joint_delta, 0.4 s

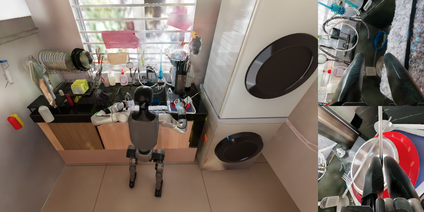R joints -21 -41 -7 -11 93 21 -58, 383 -284 87, 85 -29 -44, -51 -64 -57, 4. L joints 32 79 26 -49 -15 16 -15, 281 166 131, 83 -42 -35, -48 -23 -85, 28. Camera -713 -182 886, 79 9 -61, 12 -99 0

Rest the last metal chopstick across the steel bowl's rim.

R358807621509272235289496 L500500500500500500500501
